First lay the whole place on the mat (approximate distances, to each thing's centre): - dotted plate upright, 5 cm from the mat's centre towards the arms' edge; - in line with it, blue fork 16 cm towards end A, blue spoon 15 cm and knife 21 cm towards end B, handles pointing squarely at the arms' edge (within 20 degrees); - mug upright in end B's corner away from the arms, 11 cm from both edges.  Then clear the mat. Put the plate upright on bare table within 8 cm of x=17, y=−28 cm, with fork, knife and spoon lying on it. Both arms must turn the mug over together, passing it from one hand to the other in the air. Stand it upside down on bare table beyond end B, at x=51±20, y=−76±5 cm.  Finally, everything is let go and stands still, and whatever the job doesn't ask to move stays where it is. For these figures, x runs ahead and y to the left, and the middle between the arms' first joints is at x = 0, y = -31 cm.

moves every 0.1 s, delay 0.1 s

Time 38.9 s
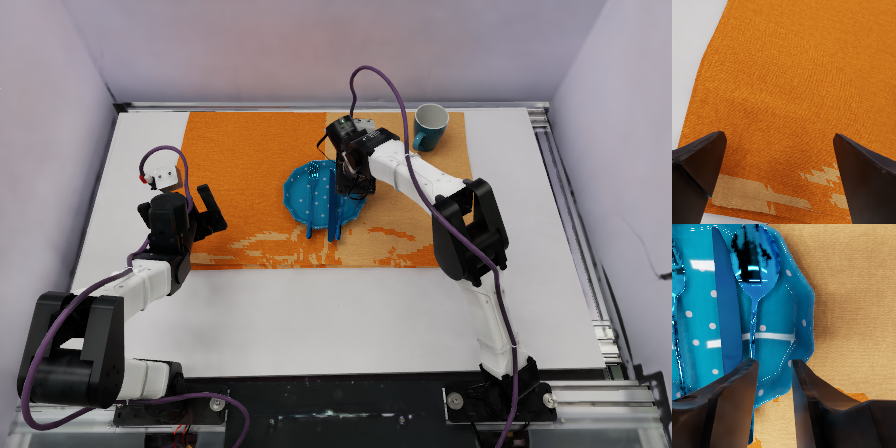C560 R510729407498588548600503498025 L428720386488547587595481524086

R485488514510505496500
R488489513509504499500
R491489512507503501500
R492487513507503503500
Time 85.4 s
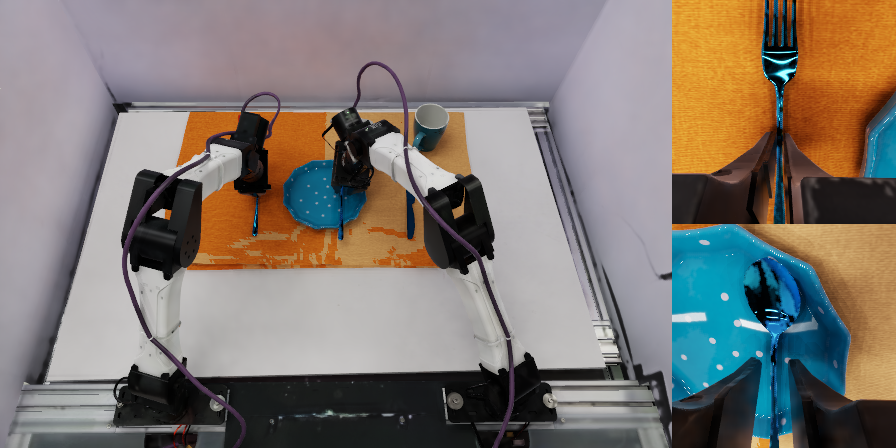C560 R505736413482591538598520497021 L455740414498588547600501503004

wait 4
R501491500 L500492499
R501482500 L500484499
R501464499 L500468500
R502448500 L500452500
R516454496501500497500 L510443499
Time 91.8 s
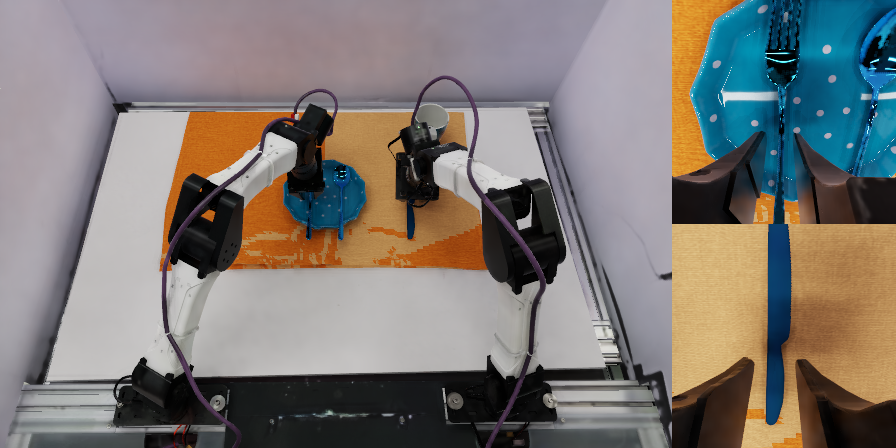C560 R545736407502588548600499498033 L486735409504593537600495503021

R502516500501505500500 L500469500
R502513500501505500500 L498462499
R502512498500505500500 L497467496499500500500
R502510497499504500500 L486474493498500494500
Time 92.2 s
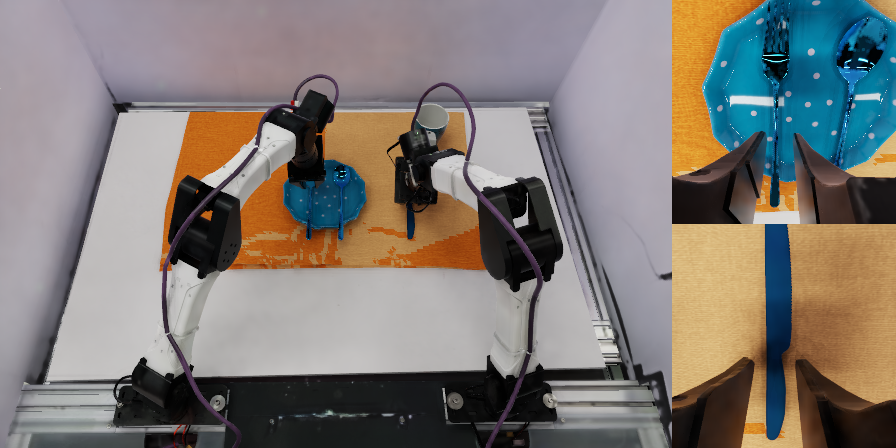C560 R545738407502587549600500496033 L487725411505592540600493502021

R502509496499504499500 L475483488496499488500
R503508495499503499500 L467486488496499482512
R503508495499503499500 L466480497501498476512
R502508495499503499500 L472479504506499472508
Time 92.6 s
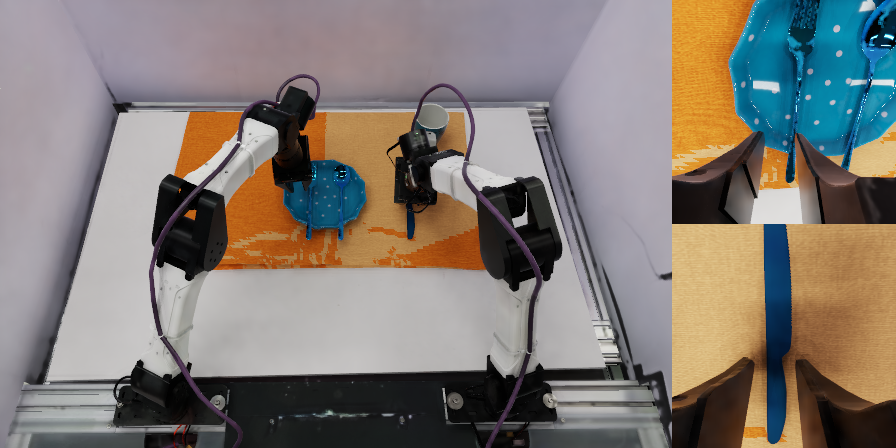C560 R545739408502587550600500495033 L476723407512594533598484509033

R502506495499503499500 L480485504507502471500
R501504498 L494489504507504478500
R500502499 L498494505507505480500
L500496504507505482500
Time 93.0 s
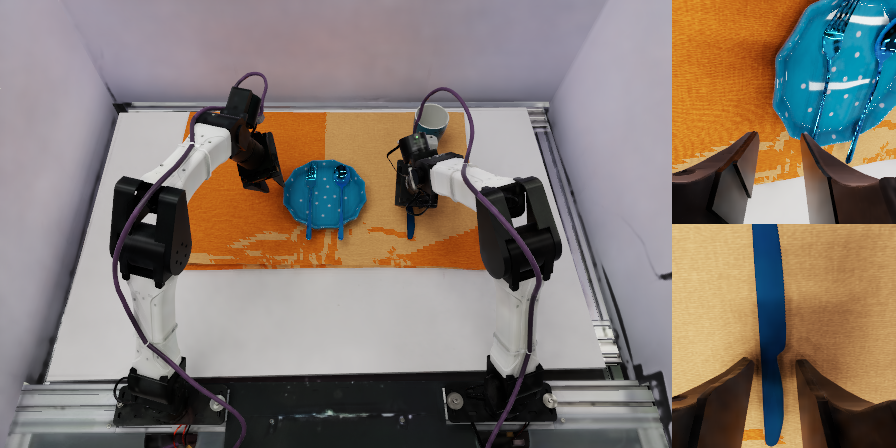C560 R546740407504587549600499492033 L467722407527590535593466514033

L498497500506505483500
R498501499 L499497502506505487500
R498501499 L501495506508504490500
L507495505508505493500
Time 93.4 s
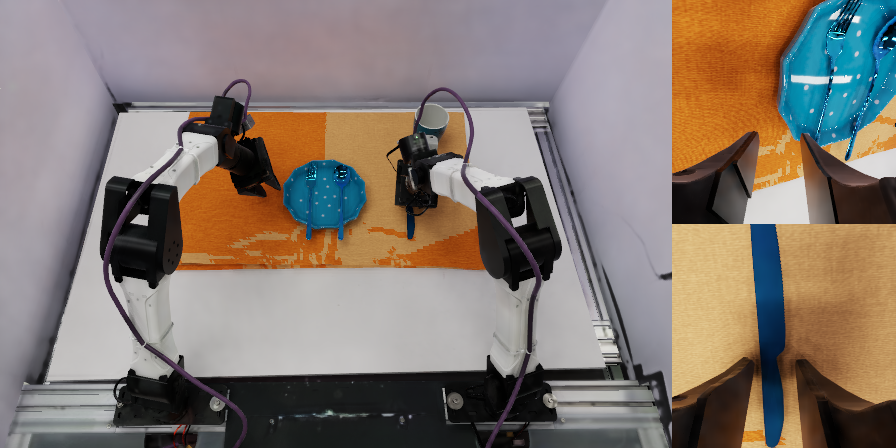C560 R546741407505587549600499492033 L465725407538585536588455515033

L508498502507505495500
L507499502506505495500
L507500501505504496500
L506501501505504496500
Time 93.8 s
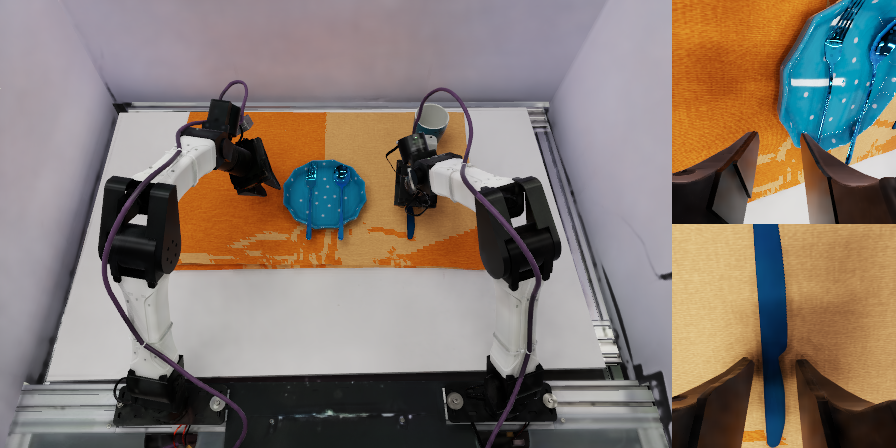C560 R546741407505587549600499492033 L466726407540584537587453513033

L506500500504504497500
L505499499503504497500
L505498499503504497500
L505498499503504497500
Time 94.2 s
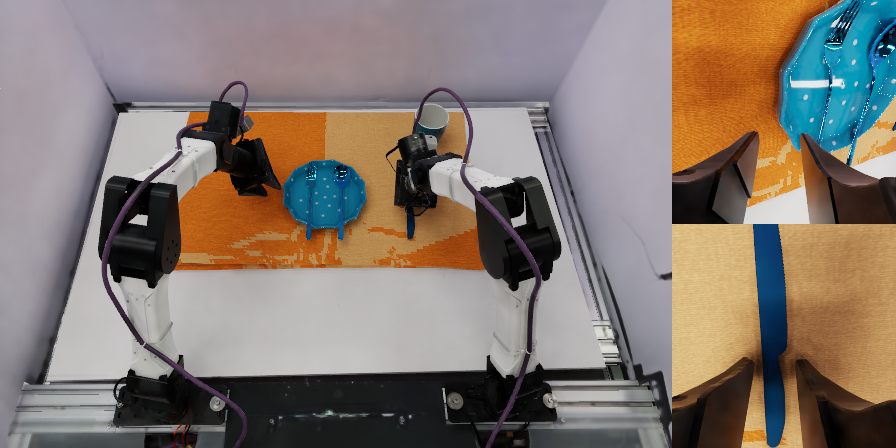C560 R546741407505587549600499492033 L466727408540583538587452513033

L505498499503504497500
L505498499503504497500
L504498499503504498500
L503497499502503498500
L502496500
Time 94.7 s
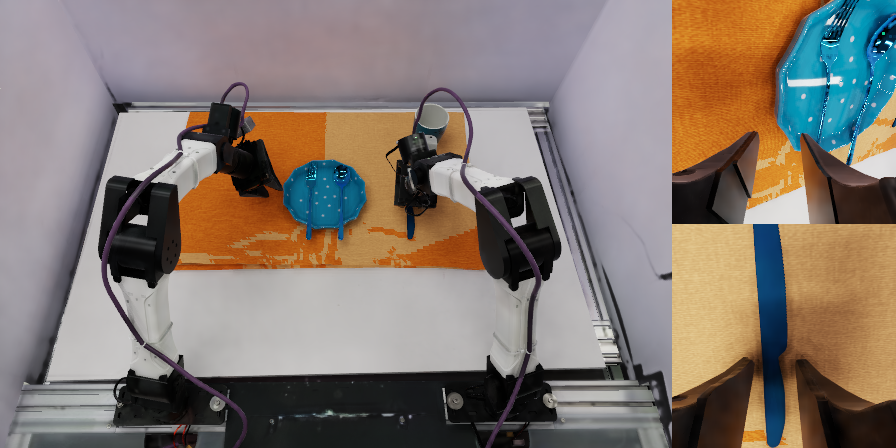C560 R546741407505587549600499492033 L467728407543582538586450509033

L501496501
L500497500
L499497500
L499497499
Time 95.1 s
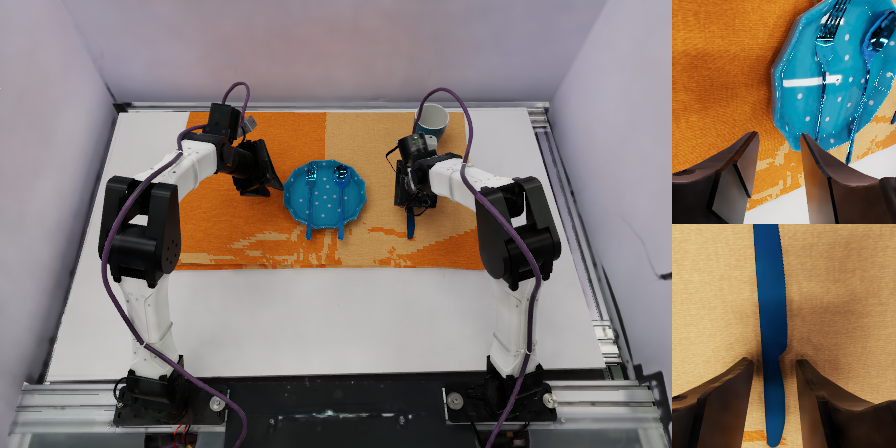C560 R546741407505587549600499492033 L467727407544581538586449508033

L499498500
hold
hold
hold
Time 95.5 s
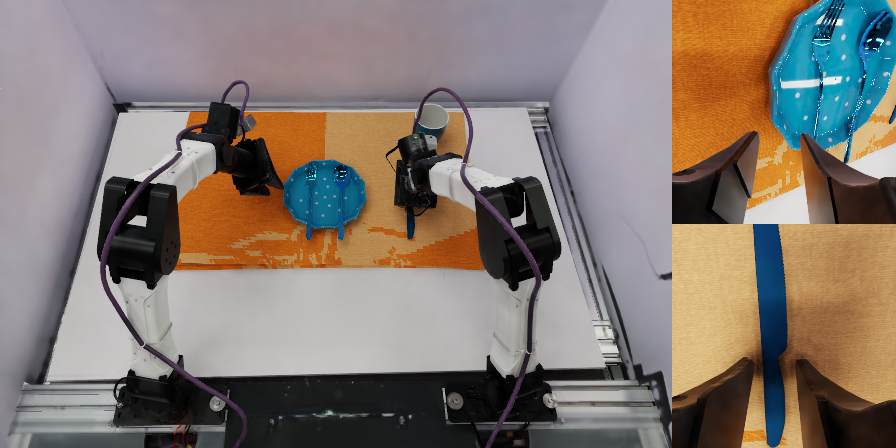C560 R546741407505587549600499492033 L467726408545581539586449507033

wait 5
R500500499499499500467
R500500499499499500467
R501500499499500500479
R501500499499500501486
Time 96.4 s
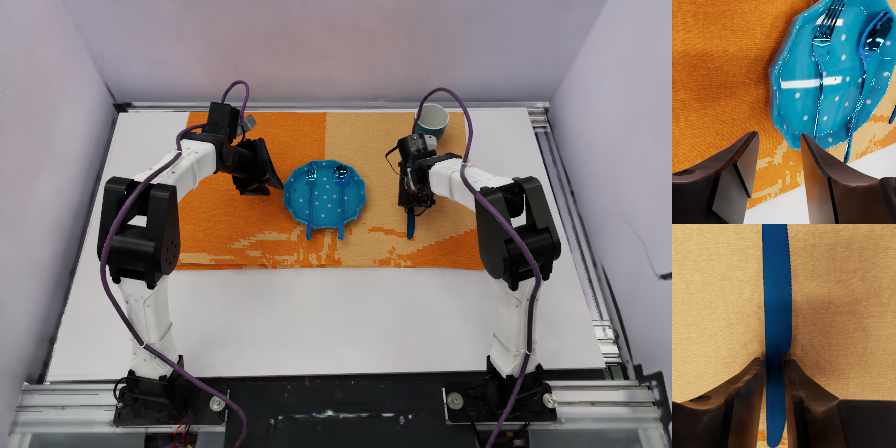C560 R546741407505587549600499492014 L467726408545581539586449507033

R501500499499500501486
R501500499499500500486
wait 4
R501492499
R501484499
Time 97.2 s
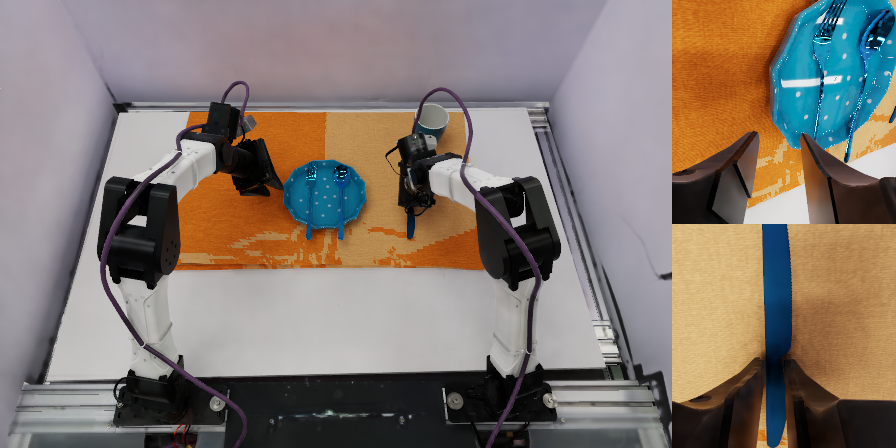C560 R546741407504587549600499492014 L467726407544581538586449508033

R501468500
R500452504
R495433507504500501490
R490418510506500503490
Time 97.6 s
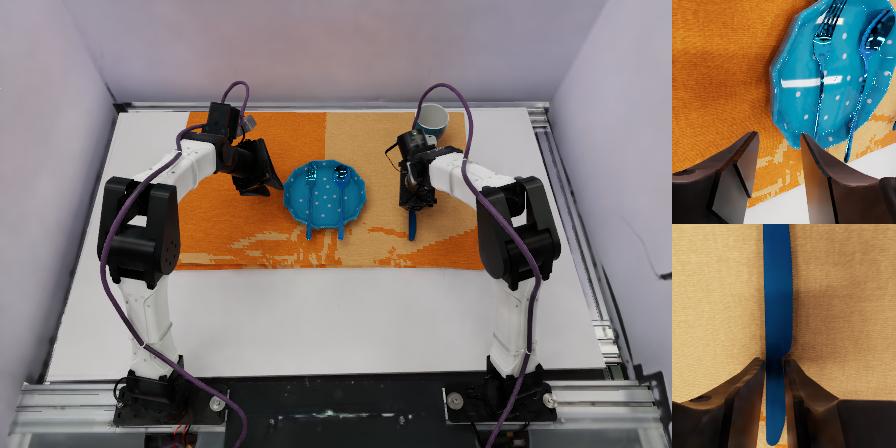C560 R546737404505590543600498493014 L467726407544581538586449508033

R491429508507500503490
R478441504507500504490
R465456498506500505490
R454463498505500507490
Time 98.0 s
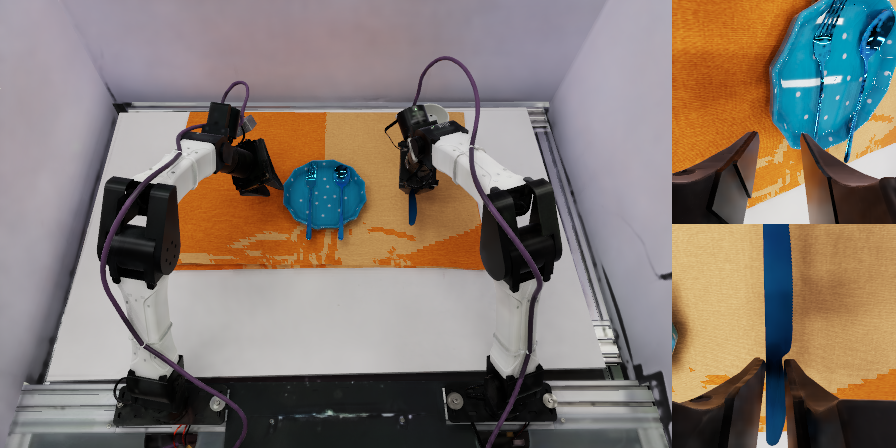C560 R543725406504591542600499494014 L467726407544581538586449508033

R447469501505500508490
R448478503504501509490
R450487502503502508490
R465490502503502506490
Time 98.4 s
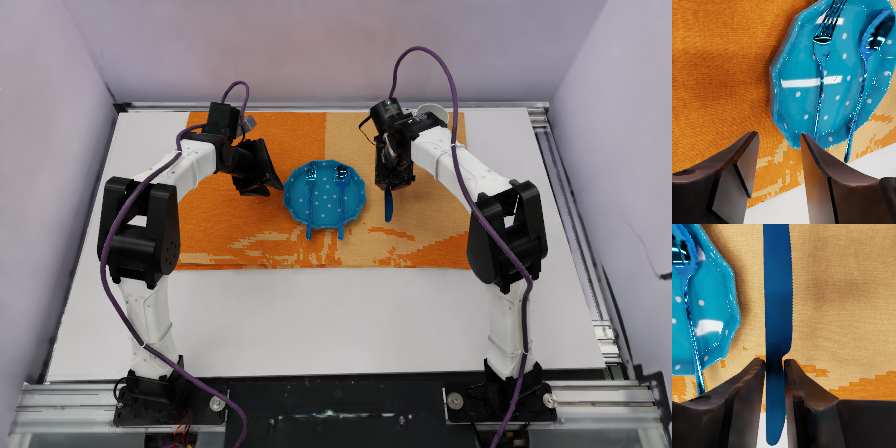C560 R528719404497591542600504498014 L467726407544581538586449508033

R463487503503502507490
R459483505504502508490
R451481507505502509490
R460483505505502508490
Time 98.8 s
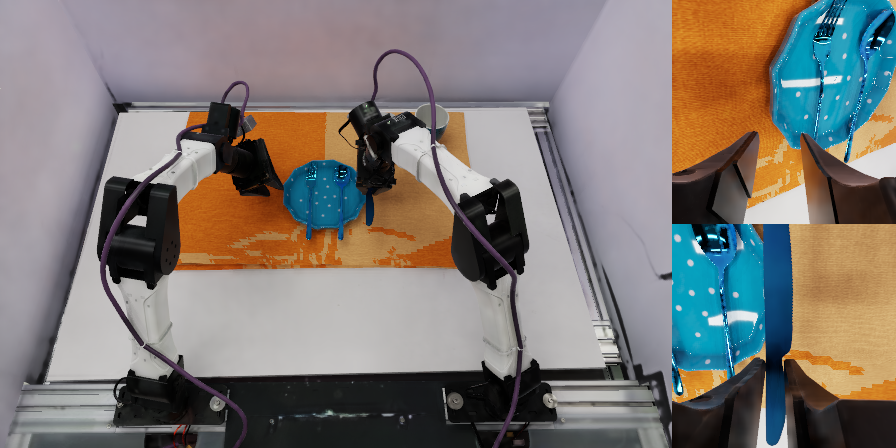C560 R516720403493592539600508498014 L467726407544581538586449508033

R460484502504501508490
R460484502503502508490
R461483506504502508490
R456486504504501508490
